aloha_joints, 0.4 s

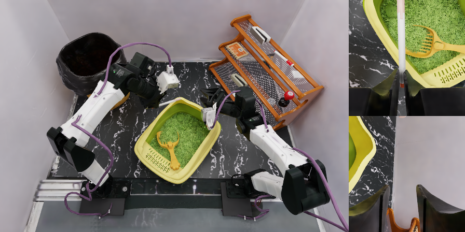R joints 19 65 39 10 -44 -83, 324 -101 251, 44 87 -20, 35 4 93, 38. L joints -34 92 102 -71 19 31, 271 80 264, 20 -54 -82, -94 -35 0, 8. Camera -185 3 956, 50 1 -86, 1 -100 -1
[-0.590, 1.609, 1.785, -1.234, 0.333, 0.541, 0.09, 0.328, 1.140, 0.689, 0.176, -0.767, -1.440, 0.44]

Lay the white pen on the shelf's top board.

[-0.590, 1.609, 1.785, -1.234, 0.333, 0.541, 0.00, 0.566, 1.311, 0.659, 0.537, -0.850, -1.494, 0.48]
